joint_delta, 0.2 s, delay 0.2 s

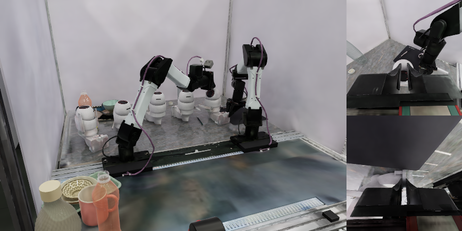R joints -18 102 62 -58 -7 57, 254 -334 46, -8 16 -98, -97 -25 3, 10. L joints -60 124 89 32 -4 -1, 329 -249 211, 55 -83 -5, -83 -55 2, 16. Camera -951 423 584, 88 -30 -37, -32 -95 0

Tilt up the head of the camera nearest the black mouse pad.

R500500500500500500490 L503540543487503499499
